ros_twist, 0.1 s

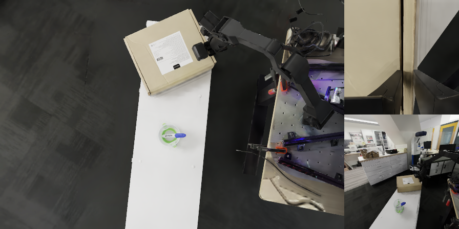R 418 -201 99, 18 12 -98, -80 -56 -22, 8. Camera 508 179 1530, 1 -7 -100, -98 -17 0

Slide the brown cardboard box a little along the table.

twist: {linear: {x: -0.007, y: 0.016, z: 0.007}, angular: {x: 0.02, y: 0.08, z: -0.06}}
gripper: {position: 0.000}
